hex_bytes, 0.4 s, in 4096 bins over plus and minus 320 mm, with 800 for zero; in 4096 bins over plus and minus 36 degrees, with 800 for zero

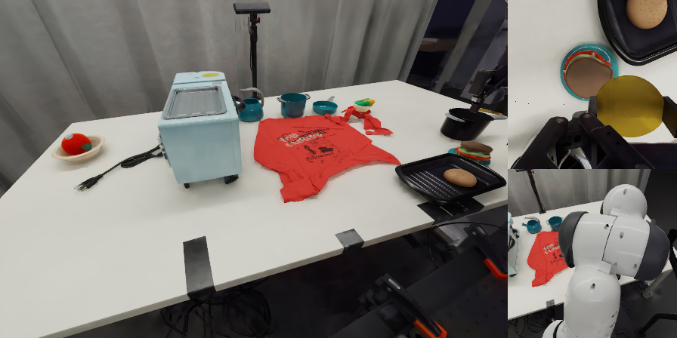R 635 249 546, -9 99 -12, -99 -8 9, 64. Camera 404, -2 62 78, 100 3 0

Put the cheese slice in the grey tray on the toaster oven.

8388AE70B8057F57FF633
